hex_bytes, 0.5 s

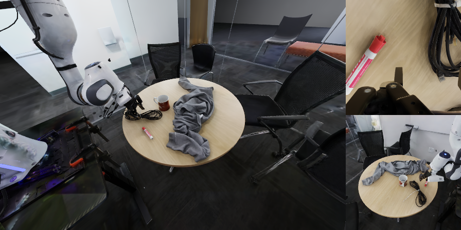R -252 473 493, 23 96 15, 22 -20 95, 62. Camera 589, -7 72 69, 100 10 0

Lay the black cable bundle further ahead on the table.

8628C97A57838EE71B4BD
